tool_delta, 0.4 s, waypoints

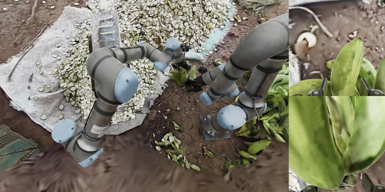R 288 974 474, -57 82 -1, 78 54 -32, 66. L 275 927 601, 42 91 3, 85 -38 -36, 55. Camera 1032, -1 92 39, 100 1 0

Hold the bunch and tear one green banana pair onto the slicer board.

R500500504500500500501 L500500504500500500499
